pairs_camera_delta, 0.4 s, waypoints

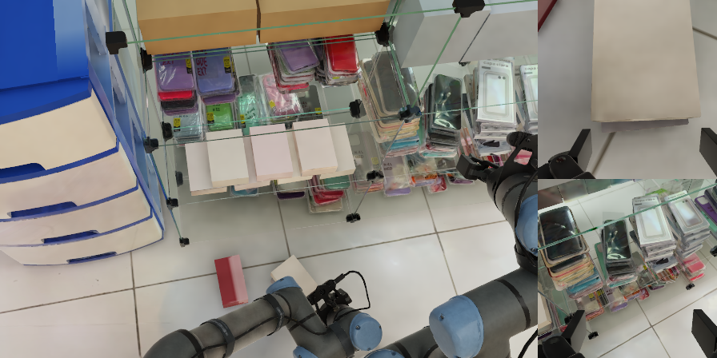R 410 -24 964, 17 -30 94, 96 28 -8, 88. L 124 347 1455, -29 3 96, 79 -55 26, 88. Camera 1527, 4 -39 -92

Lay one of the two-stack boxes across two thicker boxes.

R: position x=+0 y=+0 z=+0 | L: position x=-25 y=-29 z=+15 rotation rx=+8.8 ry=-6.4 rz=+3.1
